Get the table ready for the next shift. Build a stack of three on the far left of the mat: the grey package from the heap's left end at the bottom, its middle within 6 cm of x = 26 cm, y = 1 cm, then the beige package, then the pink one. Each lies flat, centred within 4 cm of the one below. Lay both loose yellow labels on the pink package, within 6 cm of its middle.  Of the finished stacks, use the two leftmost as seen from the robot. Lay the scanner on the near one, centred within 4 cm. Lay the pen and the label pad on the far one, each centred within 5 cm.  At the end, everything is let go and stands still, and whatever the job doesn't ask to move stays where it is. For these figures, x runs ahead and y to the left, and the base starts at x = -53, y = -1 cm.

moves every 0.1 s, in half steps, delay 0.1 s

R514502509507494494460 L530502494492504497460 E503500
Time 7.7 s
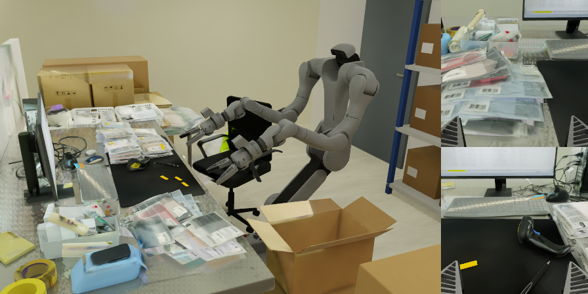C520 R453673751415542469466501594119e604652796 L493680647417548470466500594119e645652688 E500530

R527502519511488487460 L558504487483506494460
R534500523514484486463 L577510481480506491460
R535498521516484487490 L579512482480508491460
R534500523516484487500 L579510482480508491460
R532498524514484486500 L579512482478508490480
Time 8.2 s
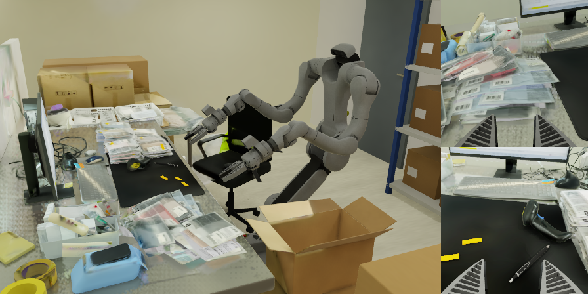C520 R460675756424554465455496589063e598651803 L507680643418547468471514595035e657654683 E500530

R531498526514484486500 L578512484477508492500
R533498525516484487500 L580512485479508492500
R533498527516484487500 L578510484479508492500
R531498533518486485500 L579508482478508490500
R531500548521486482500e419408641 L578508484478508490500
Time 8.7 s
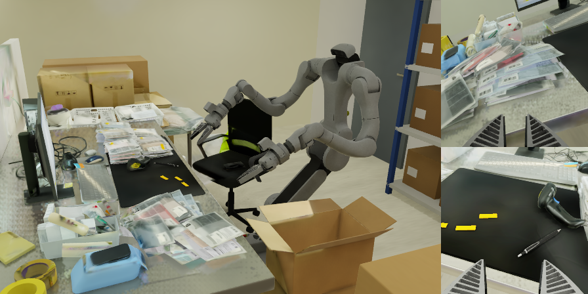C520 R469675758436565460442493581064e588645819 L525681639418547466479532592023e676653677 E500530

R535500562524484481500e425396630 L576508483479508492500
R531496571524486481500e433392612 L576508485479508492500
R520486573523488485500e447398587 L577510488480508491500
R508478560519488490500 L577508488480510491500
R516482538514486490500 L577508488480510491500
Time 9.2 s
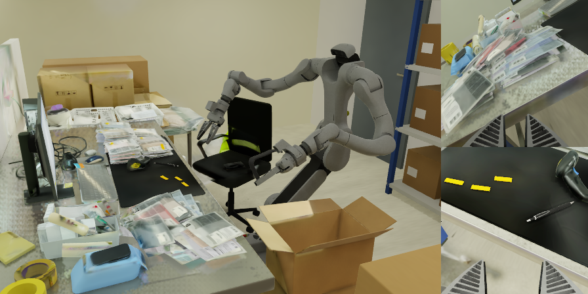C520 R480678767454581464429491570064e574625841 L545682634419545462489551586023e697646673 E500530

R522486532515486488500 L578510490480510491500
R525486530515486488500 L577512492479510492500
R521480531513488488500 L577514492479510492500
R521482529513488488500 L577514492480508491500
R518478528512486490500 L576512490480508491500
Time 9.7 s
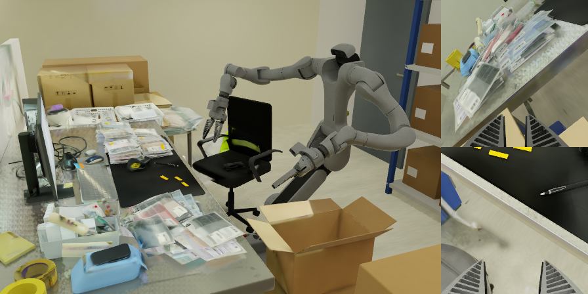C520 R490680774471591470419494558064e568609847 L564683629419544460498565576023e716635672 E500530

R516478527512486490500 L576510490480508491500
R521482525512486490500 L577510492480510491500
R519482524514486490500 L577512494480510491500
R521484523515486488500 L577512492480508491500
R523484519513484488500e486440493 L580514491482508491500
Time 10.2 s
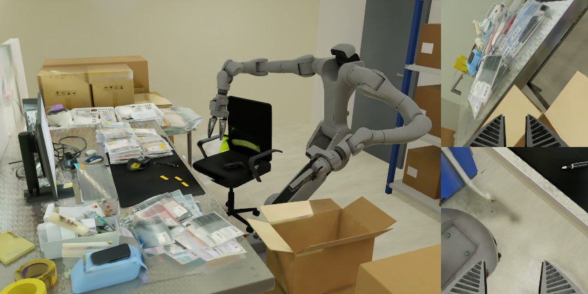C520 R497679781485596478412497547064e565598847 L580683626419542459507577564023e730623674 E500530

R521484518512484490500e488440493 L581514489482508491500
R497474503504490499500 L581518489483508489500
R489478494 L581516489481508489500
R494494498 L579514488480508491500
L581514489482508491500
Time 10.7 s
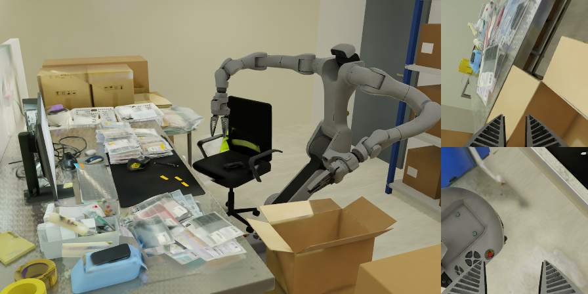C520 R501678784492598483408500540064e563589846 L599684621419539457517587547023e742609680 E500530

Re498480499 L581512487482508491500
Re498476499 L574512489484506492500e527470537
R492488493 L551512493489504494500e520492537
L541506492491504497500
R504502499 L539504493491504497500
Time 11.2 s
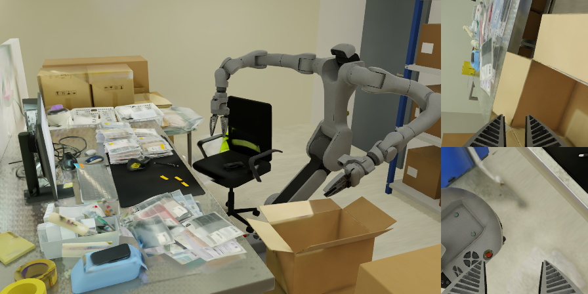C520 R500677784492598483408499540064e562587846 L614685619418538456524591534023e748601686 E500530

R504502501 L539506493491502495500e512498530
R504502501e500476500 L532504495493502495500e512508536
Re498472499 L525502494494502498500
R489488496 L518502496
L517502495496502499500e506512525
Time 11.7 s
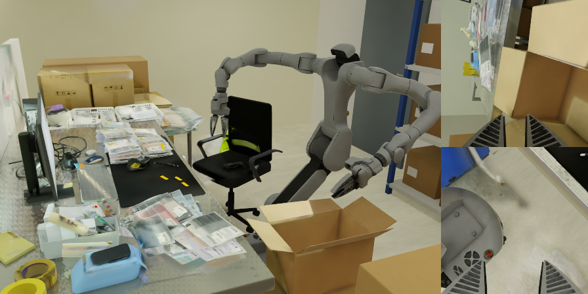C520 R500677784492598484408499540064e562584847 L620685617418537456527592529023e750601691 E500530

R501502503 L514502497494502498500e506516530
R501502503 L512500496
R504504501e500476500 L512500496496500499500
Re498474499 L512500496
R491488497 L509502499e503512520
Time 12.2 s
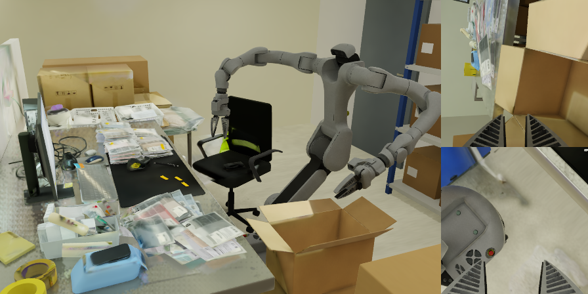C520 R501678784493598484408500540064e562583847 L623685617418537456528593526023e750602695 E500530

L506500500e501514520
R503504503
R503504503
R503504503
hold
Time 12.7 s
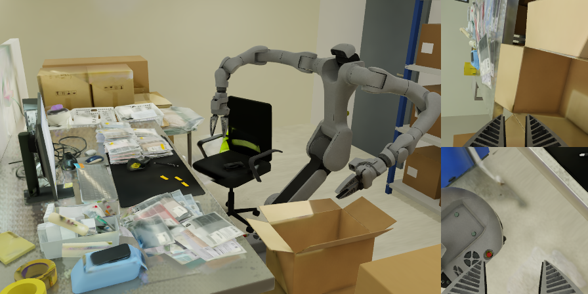C520 R500677784492598484408499540064e562581847 L624685617419537455528593525023e751603697 E500530

hold
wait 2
B505500500
B510500500
B515500500
B519499500
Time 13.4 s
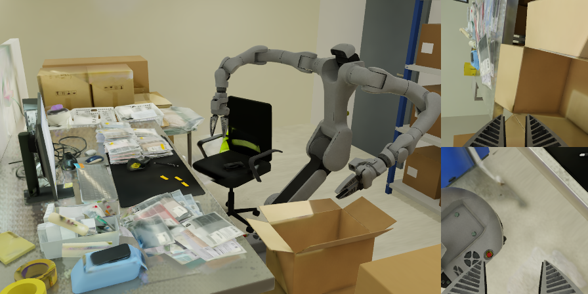C520 R500677784492598483408499540064e562581847 L623685616419537455528593525023e750603697 E500530

B521499500
B522499500
B522499500
B522499500
B522499500
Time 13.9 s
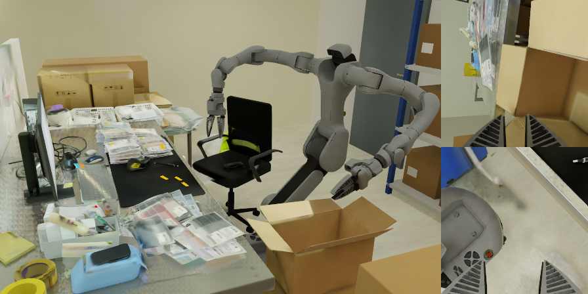C520 R495677782492598483408499540064e557581845 L618685614419537455528593525023e745603695 E500530

B522499500
B522499500
B522499501
B522498501
B522498500
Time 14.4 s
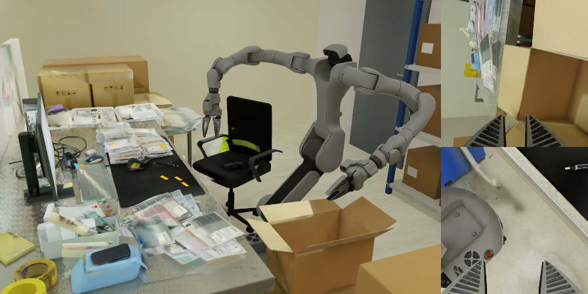C520 R488677780492598483408499540064e551581842 L612685612419537455528593525023e739603693 E500530

B522498500
B522498500
B522498500
B522498500
B522498500
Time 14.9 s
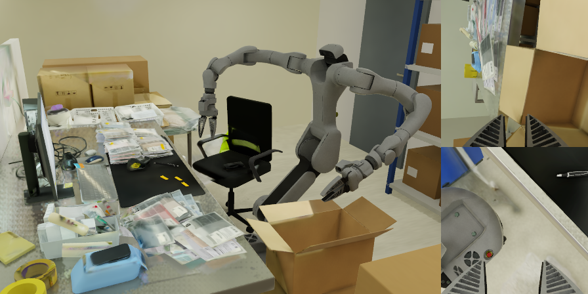C520 R483677778492598483408499540064e545581840 L606685610419537455528593525023e733603691 E500530

B522498500
B522498500
B522498500
B522498500
B522498500
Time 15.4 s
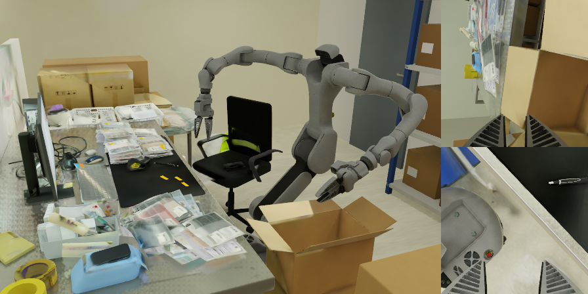C520 R478677776492598483408499540064e540581839 L601685608419537455528593525023e728603689 E500530

B522498500
B522498500
B522498500
B522498500
B522498500
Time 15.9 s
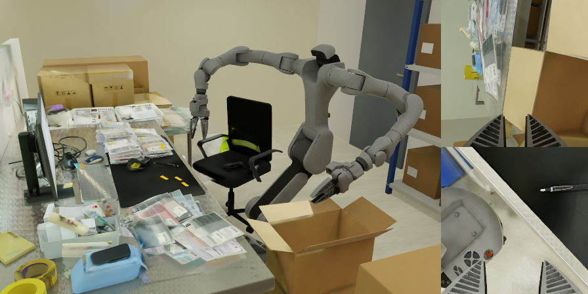C520 R472677774492598483408499540064e534581837 L596685606419537455528593525023e722603687 E500530

B522498501
B522498501
B522498500
B522497500
B522497500
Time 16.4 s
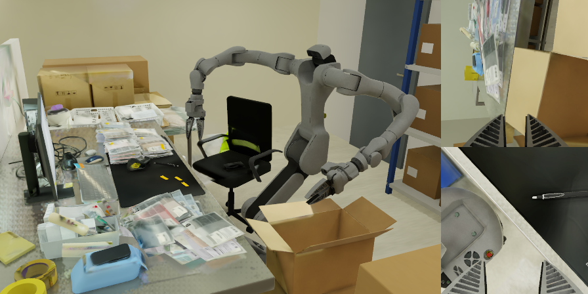C520 R466677772492598483408499540064e528581835 L590685605419537455528593525023e717603685 E500530

B522498501
B522498500
B522498500
B522498501
B522498500
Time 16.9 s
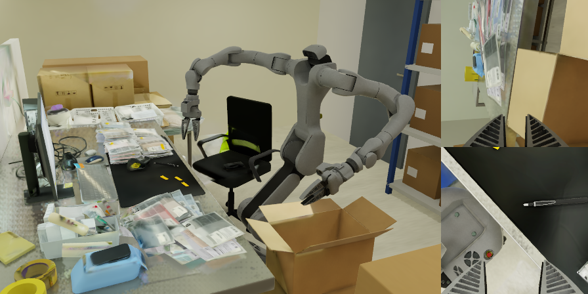C520 R461677770492598483408499540064e523581833 L584685603419537455528593525023e711603684 E500530

B523498500
B523498501
B523498500
B522498500
B522498501
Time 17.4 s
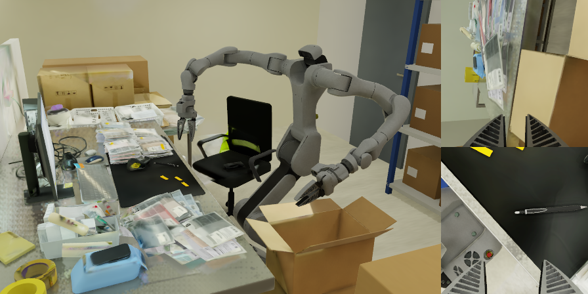C520 R454677768492598483408499540064e516581831 L578685600419537455528593525023e705603681 E500530

B522498500
B522498500
B522498501
B522497500
B522497500
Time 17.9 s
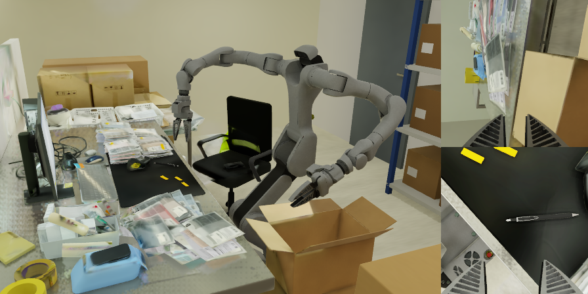C520 R448677766492598483408499540064e511581829 L572685599419537455528593525023e699603679 E500530

B522497500
B522498501
B522498501
B522498500
B522498500
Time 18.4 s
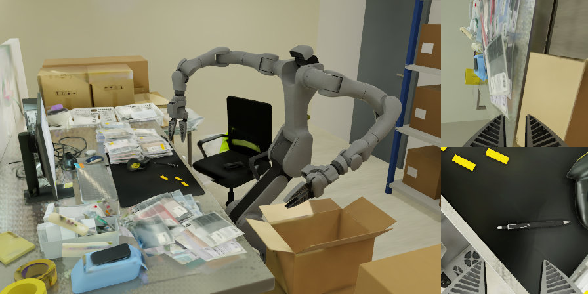C520 R443677764492598483408499540064e505581827 L567685597419537455528593525023e694603678 E500530

B522498500
B522498500
B522498500
B522498500
B522498501
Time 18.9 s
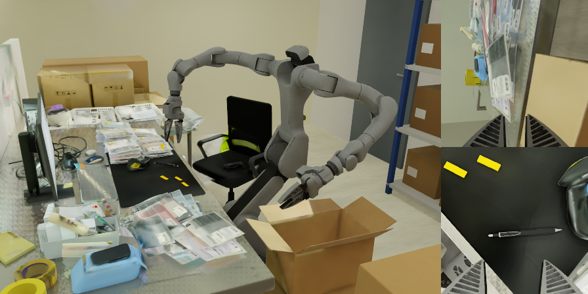C520 R437677762492598483408499540064e499581825 L561685595419537455528593525023e688603676 E500530

B522498501
B522498500
B522498500
B522498500
B522498500
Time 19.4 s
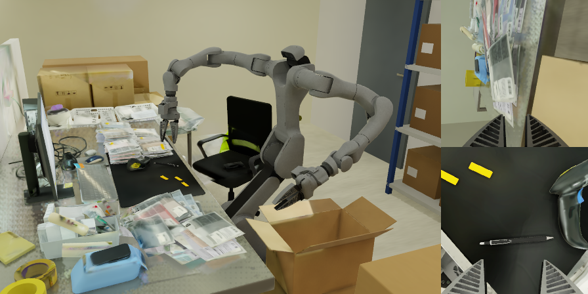C520 R431677760492598483408499540064e493581823 L555685593419537455528593525023e682603674 E500530

B522498500
B522498501
B522498501
B522497500
B522497500
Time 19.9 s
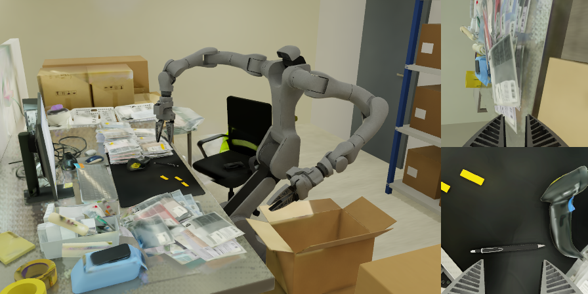C520 R426677758492598483408499539064e488581821 L550685591419537455528593525023e676603672 E500530

B522497501
B523498500
B523498500
B522498500
B522498500
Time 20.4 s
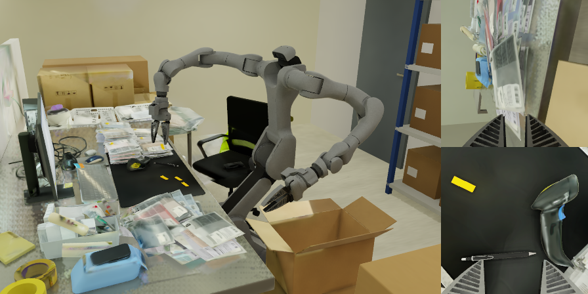C520 R420677756492598483408499539064e482581819 L544685589419537455528593525023e671603670 E500530

B522498500
B522498501
B522498501
B522498500
B522498500
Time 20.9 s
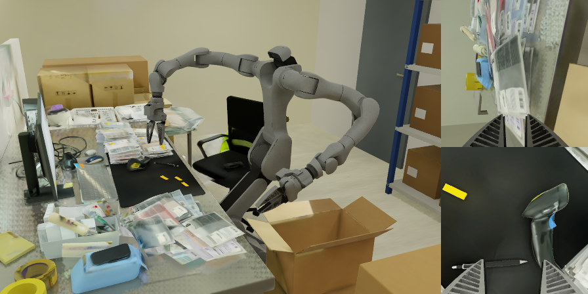C520 R415677754492598483408499539064e477581817 L539685587419537455528593525023e665603668 E500530

B522498501
B522498500
B522498500
B522498501
B522498501
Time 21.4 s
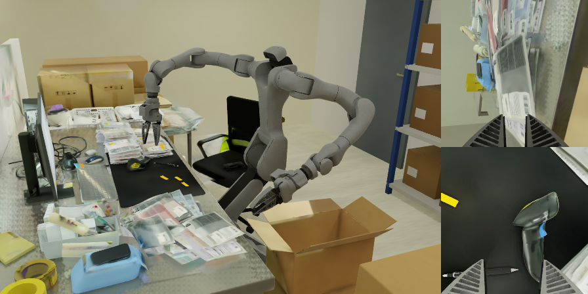C520 R409677752492598483408499539064e471581815 L533685585419537455528593525023e659603666 E500530

B522498500
B522498500
B517498500
B513498500
B508498500
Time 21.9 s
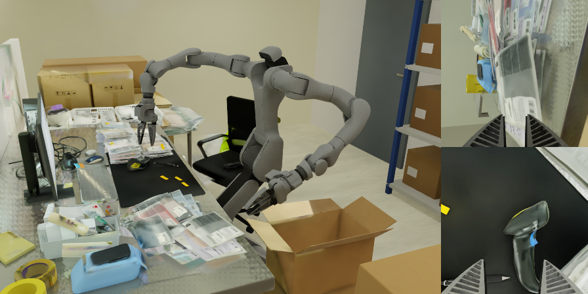C520 R403677750492598483408499539064e466581813 L527685583419537455528593525023e654603665 E500530

B505498500
hold
hold
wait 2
L482524508495498507500
L465546515491496514500
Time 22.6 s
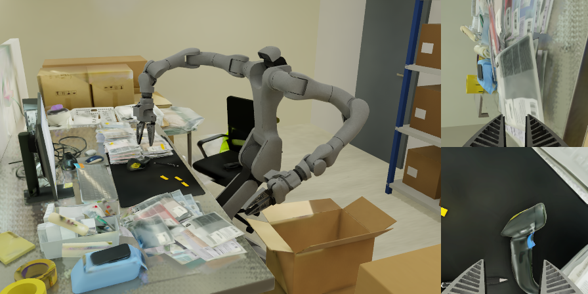C520 R403677750492598483408499539064e465581813 L526686584418536455528593525023e653605664 E500530

L464544510492494516500
L460540504492492516500
L458542504490492515500
L464532499491494512500
L468516488495496507500
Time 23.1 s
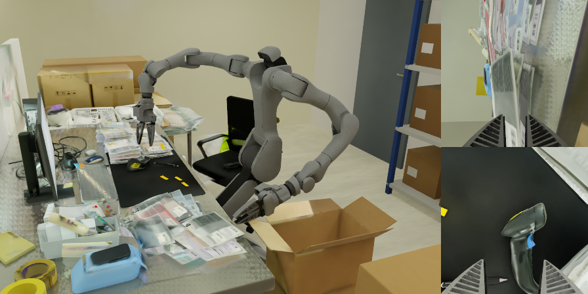C520 R403677750492598483408499539064e465581813 L517698588417523450515597519023e645622666 E500530

L468506482
L468500482
L474500484
L479500488
L488502491
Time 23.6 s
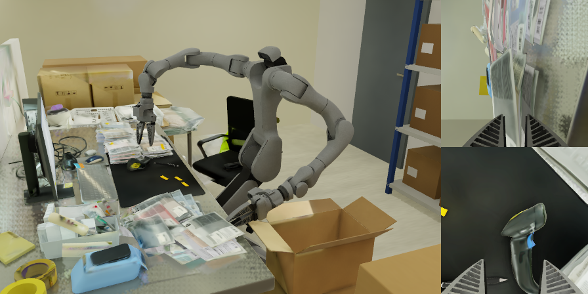C520 R403677750492598483408499539064e465581813 L510699584417520448513598518023e641628664 E500530

L489502494
L490502492
L488502491
L490502492
L490502492
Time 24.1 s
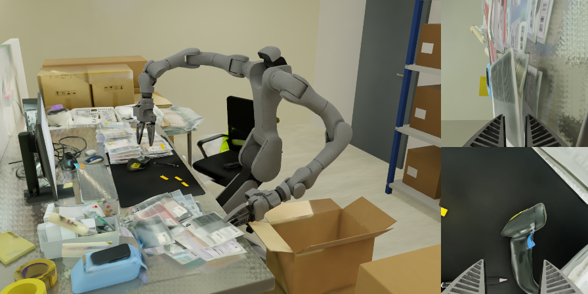C520 R403677750492598483408499539064e465581813 L507699582417520448513598517023e639630663 E500530

L491502495
L495502496
hold
hold
hold
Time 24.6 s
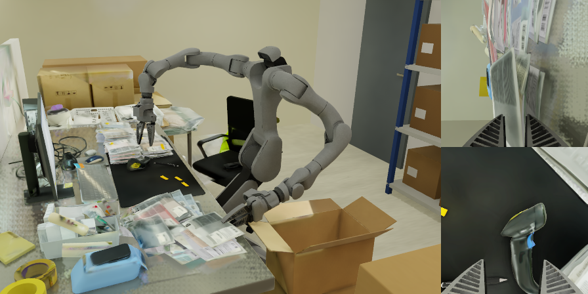C520 R403677750492598483408499539064e465581813 L506699582417520448513598517023e638631662 E500530

L501488498499500502477
L500472500498500506477
L500464500495500507487
L501466503495500507489
L499458508496502505490
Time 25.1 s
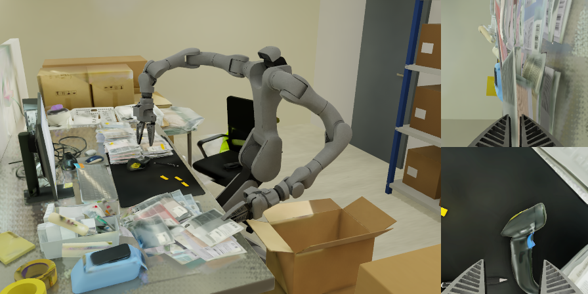C520 R403677750492598483408499539064e465581813 L506694581416516448509598515009e639630663 E500530

L497452514497504503492
L491442524496508499494
L487432529494510498494
L490456520496508499494
L499486508
